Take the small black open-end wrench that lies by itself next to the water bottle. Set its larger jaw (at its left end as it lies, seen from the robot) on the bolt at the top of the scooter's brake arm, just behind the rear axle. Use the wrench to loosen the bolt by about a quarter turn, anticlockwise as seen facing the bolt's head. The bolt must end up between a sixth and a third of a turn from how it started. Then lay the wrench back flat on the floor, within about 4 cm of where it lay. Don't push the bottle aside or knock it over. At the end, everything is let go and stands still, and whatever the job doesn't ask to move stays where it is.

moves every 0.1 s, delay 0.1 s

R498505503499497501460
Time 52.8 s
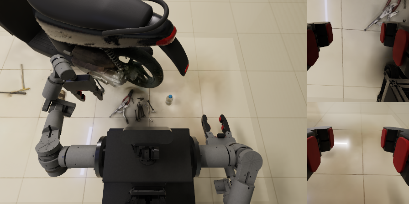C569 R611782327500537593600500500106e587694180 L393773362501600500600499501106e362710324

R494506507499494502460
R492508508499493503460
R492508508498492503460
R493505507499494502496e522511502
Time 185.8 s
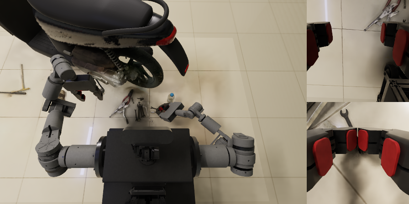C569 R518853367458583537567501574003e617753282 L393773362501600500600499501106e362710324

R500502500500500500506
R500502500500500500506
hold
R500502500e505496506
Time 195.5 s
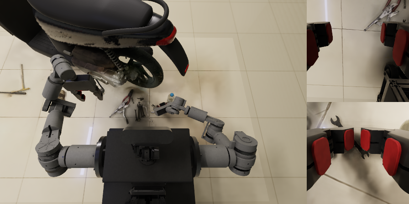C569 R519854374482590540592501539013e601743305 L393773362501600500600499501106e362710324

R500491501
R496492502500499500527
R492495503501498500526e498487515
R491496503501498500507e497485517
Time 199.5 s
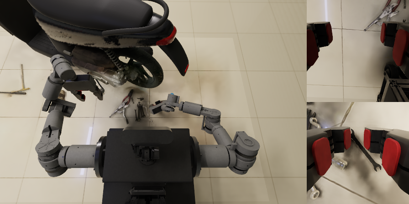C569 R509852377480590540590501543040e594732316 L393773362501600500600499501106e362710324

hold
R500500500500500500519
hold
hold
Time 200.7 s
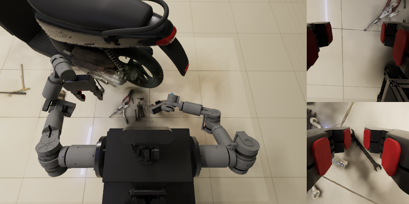C569 R509852377480590540590501543031e594732316 L393773362501600500600499501106e362710324

R500500500500500500516
hold
R500500500500500500510
hold
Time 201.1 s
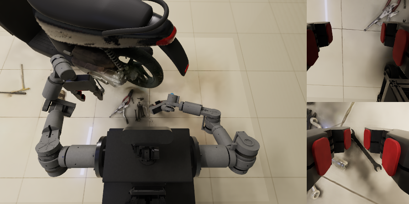C569 R508852376480590540590501543040e594732316 L393773362501600500600499501106e362710324

hold
R500500500500500500519
hold
hold
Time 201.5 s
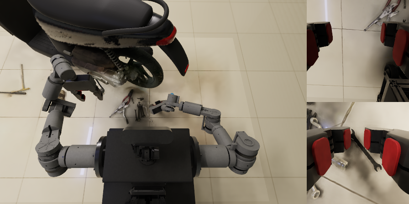C569 R508852376480590540590501543030e594732316 L393773362501600500600499501106e362710324

R500500500500500500519
hold
R500500500500500500511
hold
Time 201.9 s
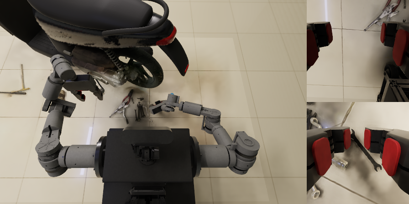C569 R508852376480590540590501543040e594732316 L393773362501600500600499501106e362710324

hold
R500500500500500500519
hold
hold
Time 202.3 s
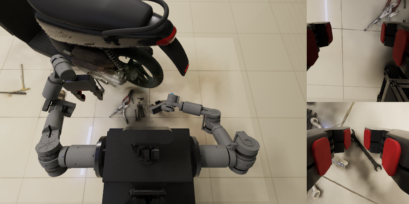C569 R508852376480590540590501543030e594732316 L393773362501600500600499501106e362710324

R500500500500500500519
hold
R500500500500500500511
hold
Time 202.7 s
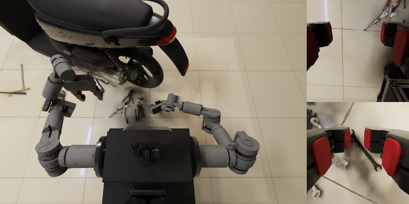C569 R508852376480590540590501543041e594732316 L393773362501600500600499501106e362710324

hold
R500500501500500500519
hold
hold
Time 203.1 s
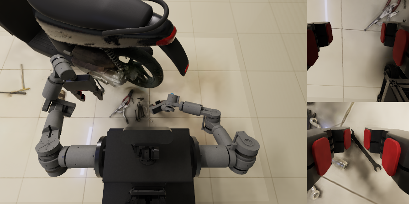C569 R509852377480590540590501543030e594732316 L393773362501600500600499501106e362710324

R500500500500500500519
hold
R500500500500500500511
hold
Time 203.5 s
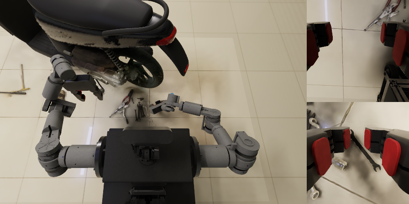C569 R509852377480590540590501543041e594732316 L393773362501600500600499501106e362710324

hold
R500500500500500500519
hold
hold
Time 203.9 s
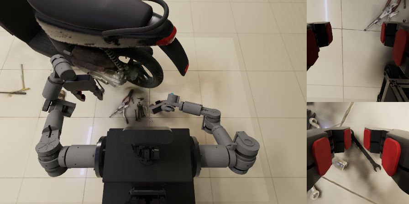C569 R509852377480590540590501543031e594732316 L393773362501600500600499501106e362710324

R500500500500500500517
hold
R500500500500500500511
hold
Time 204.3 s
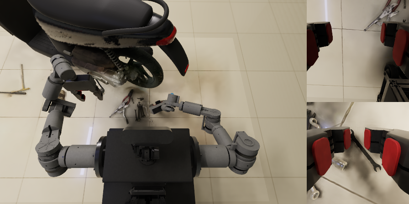C569 R509852377480590540590501543041e594732316 L393773362501600500600499501106e362710324

hold
R500500500500500500519
hold
hold
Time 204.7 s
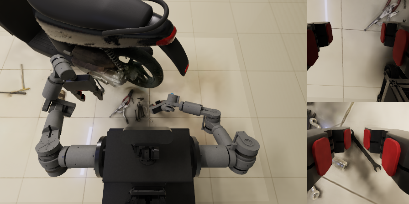C569 R509852377480590540590501543031e594732316 L393773362501600500600499501106e362710324

R500500500500500500517
hold
R500500500500500500511
hold
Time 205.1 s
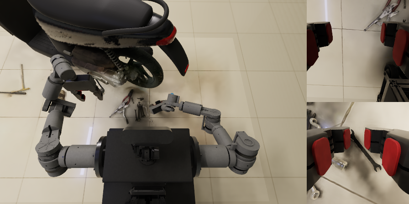C569 R509852377480590540590501543041e594732316 L393773362501600500600499501106e362710324

hold
R500500500500500500518
hold
hold
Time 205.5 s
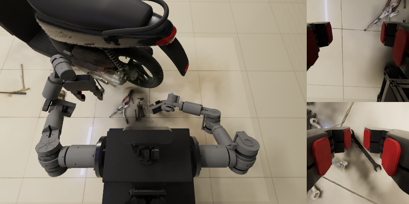C569 R508852377480590540590501543029e594732316 L393773362501600500600499501106e362710324

R500500500500500500519
hold
R500500500500500500510
hold
